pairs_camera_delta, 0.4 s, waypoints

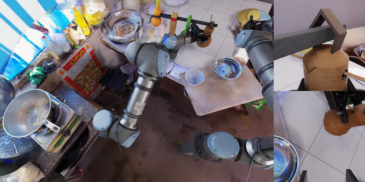R 615 -314 831, -10 -8 99, -4 -100 -8, 60. L 501 -411 992, 92 -31 26, 39 83 -39, 58. Camera 973, -11 -41 -91

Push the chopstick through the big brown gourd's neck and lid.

R: grip=-1 | L: position x=-4 y=+0 z=+6 rotation rx=+0.7 ry=+0.2 rz=-0.2 grip=-40
